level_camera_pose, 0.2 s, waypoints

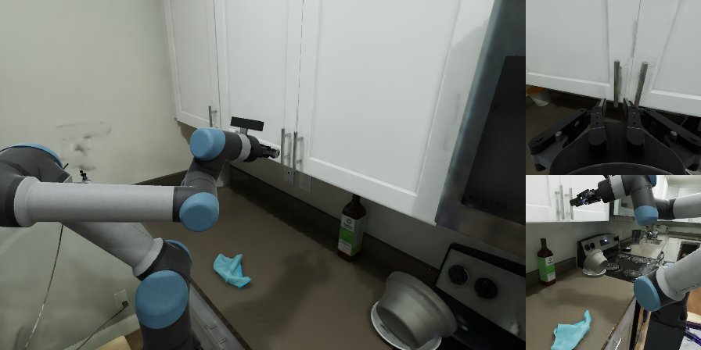R 22 302 879, 54 34 77, 82 0 -57, 33. Camera 828, 0 40 92, 100 0 0
R506576470554534577582500443033

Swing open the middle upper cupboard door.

R506576470554534577582500443032
